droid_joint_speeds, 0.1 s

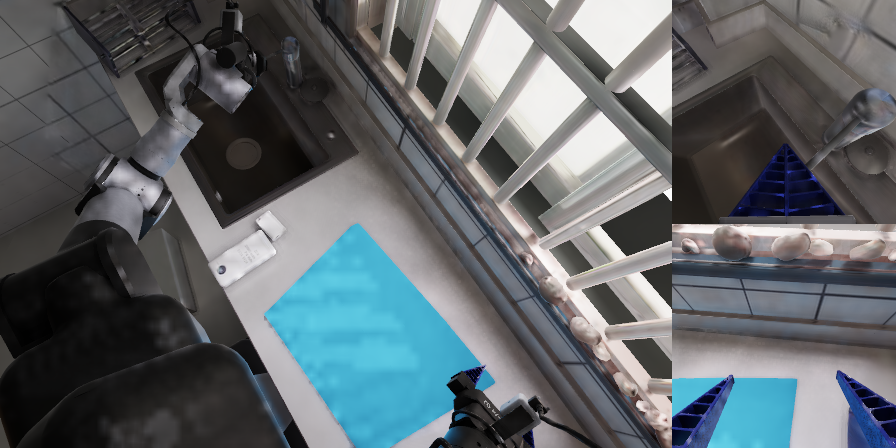R joints -11 -8 -7 -137 -15 87 -93, 441 -226 184, 80 11 -59, 15 -99 1, 103. L joints -12 46 26 -86 12 69 51, 402 687 148, 44 63 -64, 82 -58 0, 0. Camera 213 -23 978, 17 27 -95, 85 -53 0

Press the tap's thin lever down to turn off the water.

[0.00, 0.00, 0.00, 0.00, 0.00, 0.00, 0.00, 0.00, 0.02, -0.04, -0.01, 0.03, -0.03, -0.07, -0.01, 1.00]
